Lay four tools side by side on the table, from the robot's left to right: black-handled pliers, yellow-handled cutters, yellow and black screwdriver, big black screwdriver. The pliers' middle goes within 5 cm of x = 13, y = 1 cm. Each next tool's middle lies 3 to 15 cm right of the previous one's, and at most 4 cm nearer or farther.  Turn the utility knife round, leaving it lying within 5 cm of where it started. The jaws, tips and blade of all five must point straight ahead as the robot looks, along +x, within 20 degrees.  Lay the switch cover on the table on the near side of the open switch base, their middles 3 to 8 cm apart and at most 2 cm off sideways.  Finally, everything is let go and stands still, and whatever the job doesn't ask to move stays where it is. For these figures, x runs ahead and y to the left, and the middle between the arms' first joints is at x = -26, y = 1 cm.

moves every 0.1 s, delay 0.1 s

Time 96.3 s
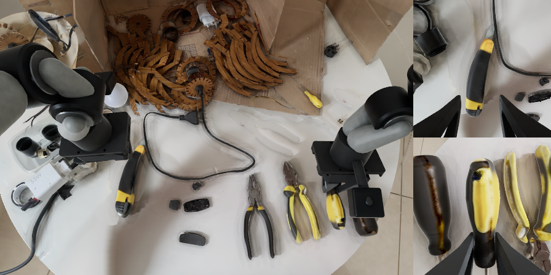C567 R557646284500594467400500501021e579555242 L460631297512599501599488503039e451535234

R499508497
R500508497
R499508497
R498506497
R498506497
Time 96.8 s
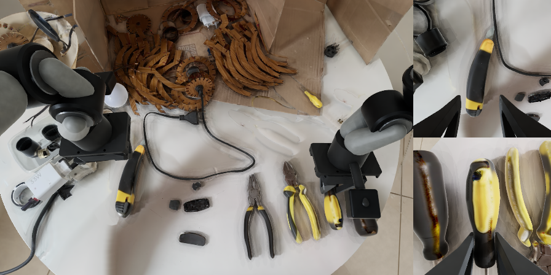C567 R557648284500594467400500501021e578557242 L460631297512599501599488503039e451535234

R499507497
R499508497
R499508496
R498506496
R498504497
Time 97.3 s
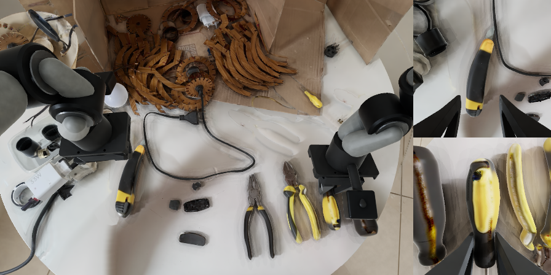C567 R557650285500594467400500501021e578559242 L460631297512599501599488503039e451535234

R499502498
R499502497499499500514
R500503497499499500513
R500503497499499500512
R499502498
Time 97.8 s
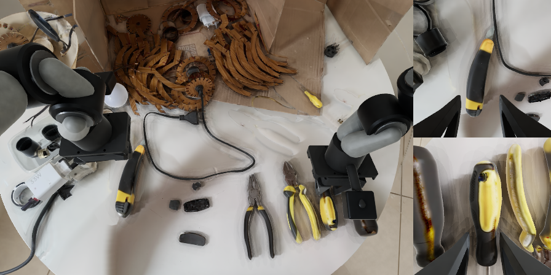C567 R556651284500594467400500500032e577560242 L460631297512599501599488503039e451535234

R500501498
hold
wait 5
R500494501
R500488501
R500483504
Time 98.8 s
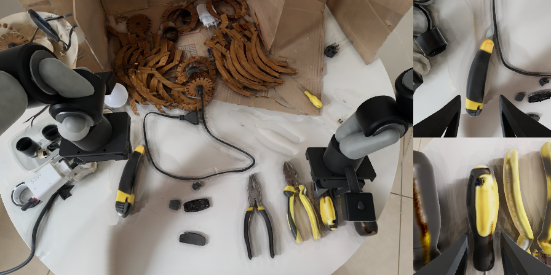C567 R555650283499594465400499500032e577559242 L460631297512599501599488503039e451535234

R504482507
R503482505
R504487503
R505487505
R503485505
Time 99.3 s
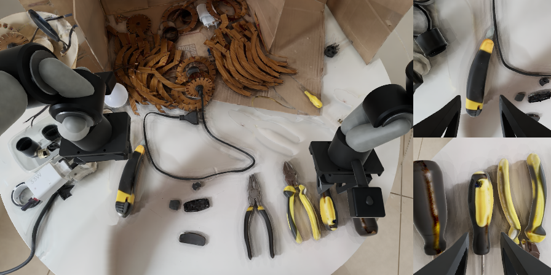C567 R555643284499594465400498499032e577554242 L460631297512599501599488503039e451535234

R502483504
R504483505
R504483505
R503483504
R504483504
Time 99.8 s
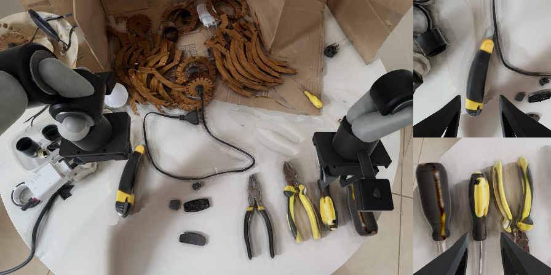C567 R555636285498594465400498499032e577549242 L460631297512599501599488503039e451535234

R504487504
R504493502
R505498501e505500499
R504500501
hold
